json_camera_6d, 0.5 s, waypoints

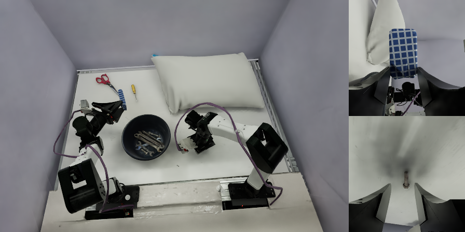R 151 138 990, -6 53 84, -51 -74 43, 45. L -248 -46 892, 42 -78 47, 4 -50 -87, 51. Camera 969, -1 -47 -88
{"right": {"position": [0.151, 0.138, 0.990], "rotation": [-0.860, 0.400, -0.316, -0.506, -0.745, 0.435], "gripper": 0.045}, "left": {"position": [-0.248, -0.046, 0.892], "rotation": [-0.909, -0.377, 0.179, 0.037, -0.499, -0.866], "gripper": 0.051}}

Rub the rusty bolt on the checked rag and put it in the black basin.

{"right": {"position": [0.146, 0.143, 1.002], "rotation": [-0.865, 0.389, -0.318, -0.496, -0.759, 0.420], "gripper": 0.046}, "left": {"position": [-0.248, -0.046, 0.892], "rotation": [-0.909, -0.377, 0.178, 0.037, -0.497, -0.867], "gripper": 0.012}}
